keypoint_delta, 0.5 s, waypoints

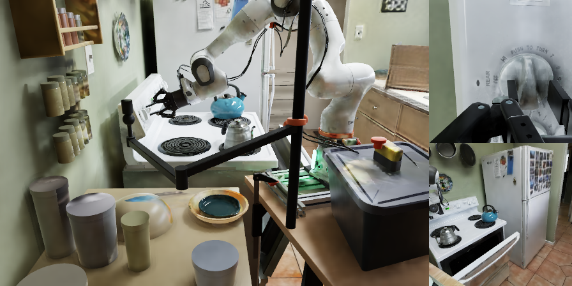R -272 368 1401, -94 35 0, 35 94 1, 34. Camera 559, 0 35 94, 100 0 0

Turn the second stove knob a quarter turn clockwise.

R501498503497491500500503499
